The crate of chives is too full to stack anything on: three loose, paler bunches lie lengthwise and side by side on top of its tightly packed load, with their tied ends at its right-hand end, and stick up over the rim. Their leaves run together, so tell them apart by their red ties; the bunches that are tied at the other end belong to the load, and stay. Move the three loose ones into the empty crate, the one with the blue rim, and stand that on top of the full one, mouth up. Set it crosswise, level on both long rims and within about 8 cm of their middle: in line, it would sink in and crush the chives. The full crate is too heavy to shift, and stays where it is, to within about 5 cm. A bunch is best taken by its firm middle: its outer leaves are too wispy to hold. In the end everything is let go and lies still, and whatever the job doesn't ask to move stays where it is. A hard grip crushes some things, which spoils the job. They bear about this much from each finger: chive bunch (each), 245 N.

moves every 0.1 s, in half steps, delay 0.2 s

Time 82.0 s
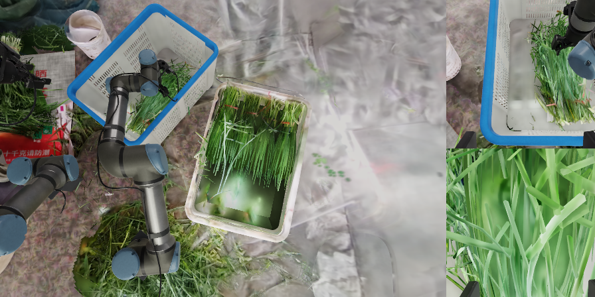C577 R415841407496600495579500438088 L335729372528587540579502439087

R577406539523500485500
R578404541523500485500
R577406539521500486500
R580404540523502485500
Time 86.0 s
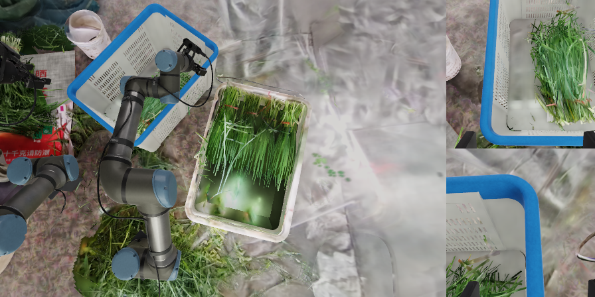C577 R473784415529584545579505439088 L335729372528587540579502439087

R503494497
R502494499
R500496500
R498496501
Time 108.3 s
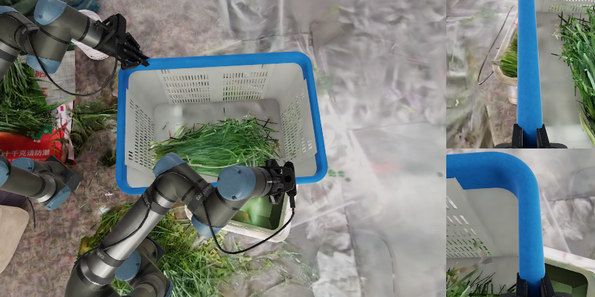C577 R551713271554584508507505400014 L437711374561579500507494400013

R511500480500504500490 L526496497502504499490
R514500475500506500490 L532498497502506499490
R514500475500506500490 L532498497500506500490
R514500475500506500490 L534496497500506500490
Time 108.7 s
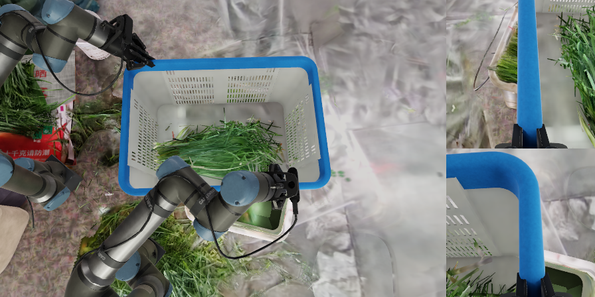C577 R552713267554584506504505400014 L442711373561579498504494400013

R514502475500506500490 L534498495500506500490
R514502475500506500490 L534500495
R516502475500506500490 L534498495502506499490
R512502482 L524498496
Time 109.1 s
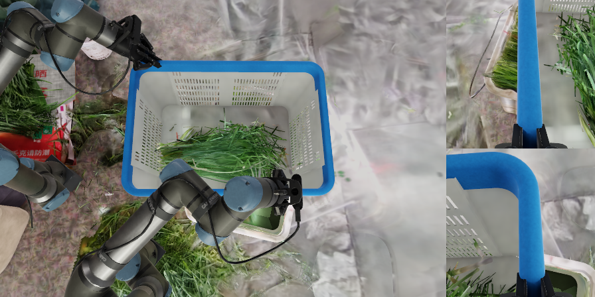C577 R555712262554584504500505400014 L448711373561579496500494400013

R510502485500504500490 L524498497500506500490
R512502482 L526498497
R514502477500506500490 L534498495500506500490
R514502477 L533498493
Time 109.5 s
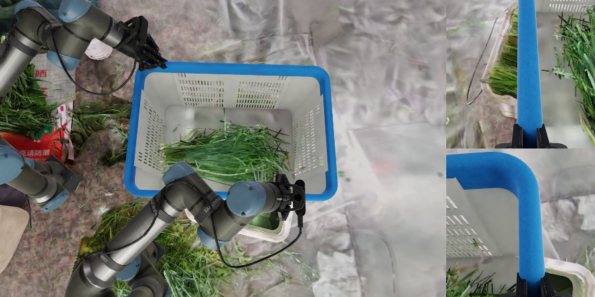C577 R556713259554584503498505400014 L453711372561579494498494400013

R513502480500506500490 L532500495500506500490
R514500477500506500490 L534498495500506500490
R514500477500506500490 L532498495500506500490
R514502475500506500490 L534498495500506500490
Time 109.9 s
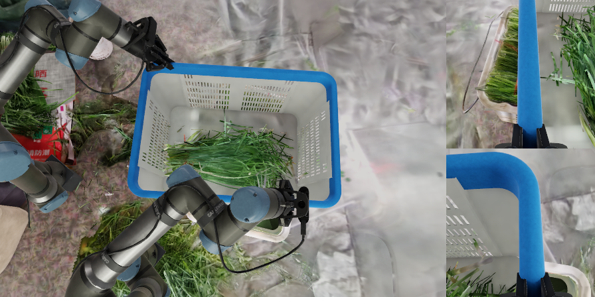C577 R558713254554584501495505400014 L459711371561579492495494400013

R510502483 L524500496
R510504485500504500490 L524500497500504500490
R512504482500504500490 L526500495501504498490
R515504479500506500490 L534500495501506498490
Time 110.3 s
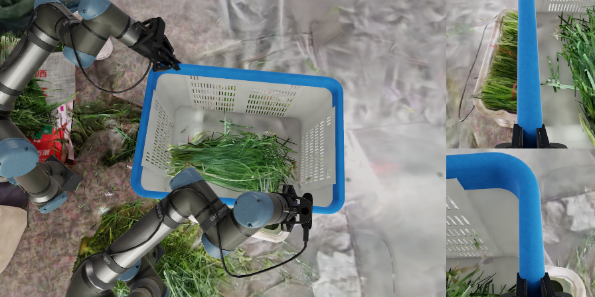C577 R560713251554584500492505400014 L464711370560579490491494401013

R515504479 L533500493
R514504482500506500490 L532498495500506500490
R511502480 L528500494
R510504485500506500490 L524500497
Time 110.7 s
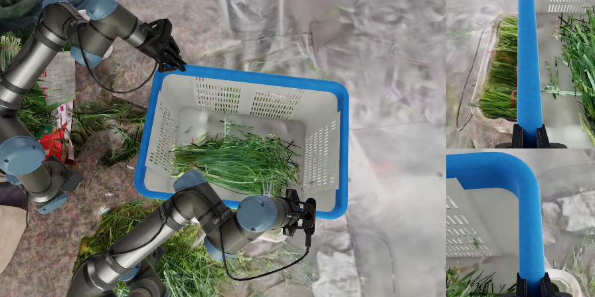C577 R562713247554584498489505401014 L469711369561579489488494401013

R510502485 L523500494500504500490
R509502487 L520498497
R509502487500502500490 L520500497
R508502492 L513500496500502500490
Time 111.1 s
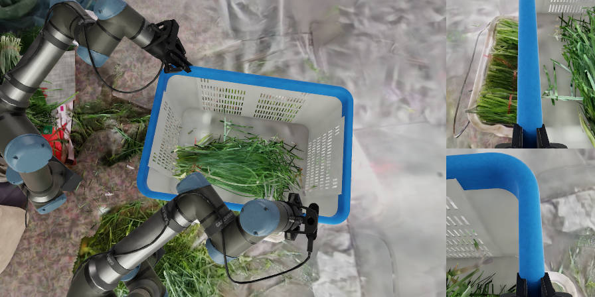C577 R563713244554584497486505401014 L474712369560579487486494401013

R507506494 L510504499
R505510496500502500490 L508506498
R505512496 L508508500
R505512495 L508508500502502499490
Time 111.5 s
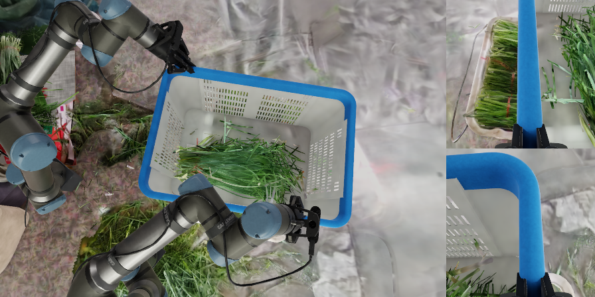C577 R564714242554584496485505401014 L476712368560579486485494401013

R505510496 L506508498
R503510497 L506508498
R501506498 L504506501
R502508499 L502504501
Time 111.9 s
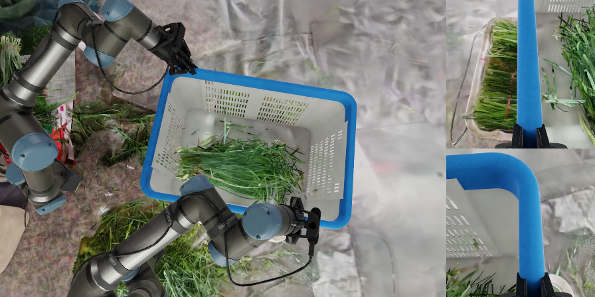C577 R565716242554584496484505401014 L478714368560579486484494401013

R502506499 L500504500
R502506499 L500506500
R502506499 L500504500
R500506500 L500502500
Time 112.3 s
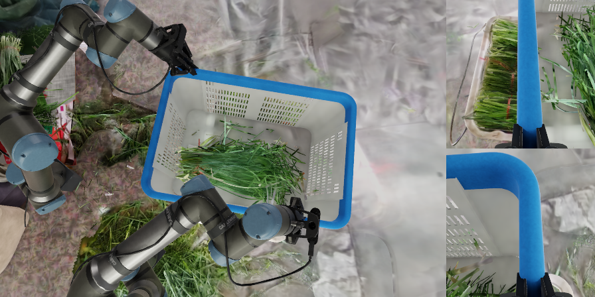C577 R565717241554584496484505401014 L478715368559579486484494401013

R500506500 L498502501
R500506500
R502506501 L498502501
R502508501
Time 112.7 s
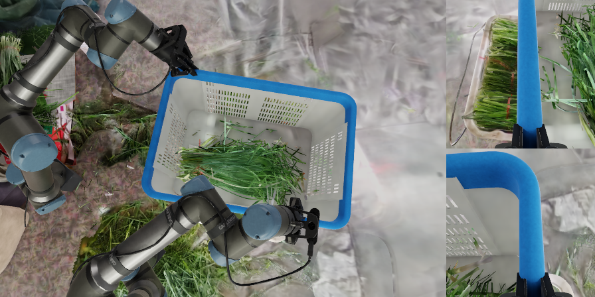C577 R565718241554584496485505401014 L478716368559579486484494401013

R502508501 L498502501
R500510500 L498502501
R500508500 L498502501
R500510500 L498504501
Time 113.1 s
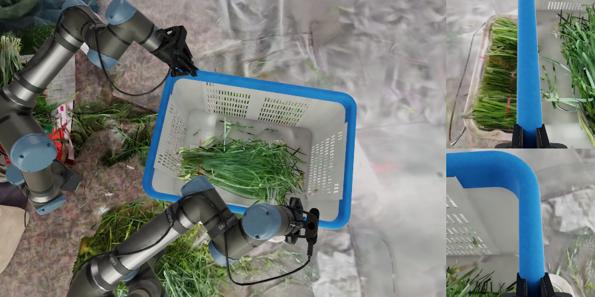C577 R565718241554584496484505401014 L478717368559579486484494401013

R500510500
R500510500
R500510500
R500510500
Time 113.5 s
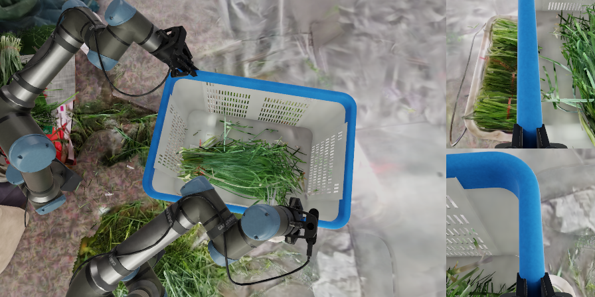C577 R565718241555584496485506401014 L478717368560579486484495401013

R500508500
R500508500
R500508500
R500508500
R500508500499502502540 L498502501498500501540
R500508500499502502540 L498502501498500501540
R500508500499502502540 L498502501498500501540
R501506504500500500540 L502502499500500500540
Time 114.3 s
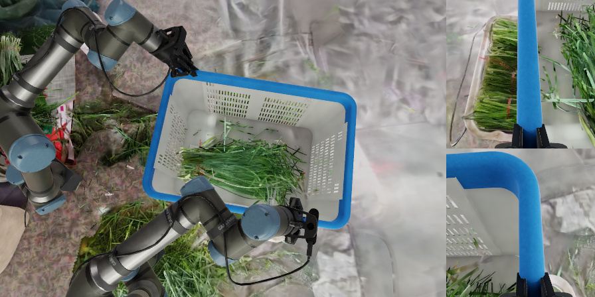C577 R565719241555584496484505401020 L478717368560579486484495401019

R485482504500500500531 L485480504500500500532
R470458504500500500518 L469458507500500500519
R449424504500500500505 L445428513500500500506
R443412505 L437416513
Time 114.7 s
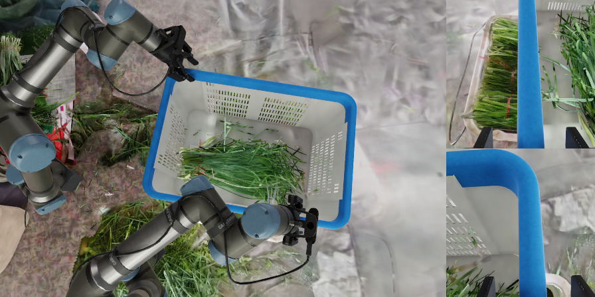C577 R564718241554584495484505401067 L476716368560579486484494401066

R437402505 L430408517
R437402505 L430408515
R459436503 L455438510
R482472501 L480472503
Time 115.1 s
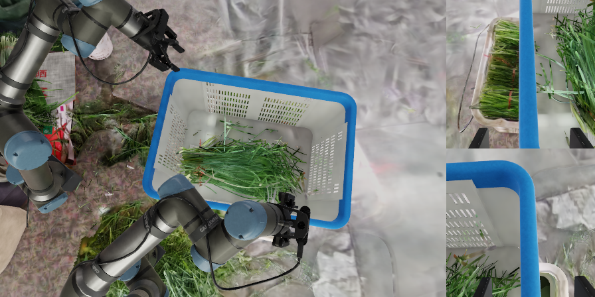C577 R554702242554584495484505401070 L465701371560579486484494401069

hold
hold
hold
hold
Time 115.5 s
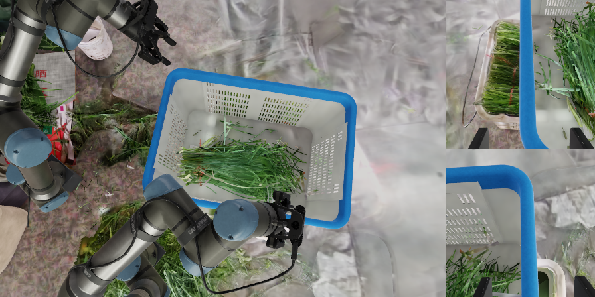C577 R550697243554584495484505401070 L461696372560579486484494401069

hold
hold
hold
hold
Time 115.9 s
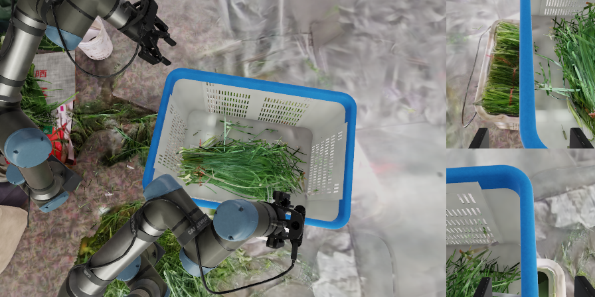C577 R550697243554584495484505401070 L461696372560579486484494401069

hold
hold
hold
hold
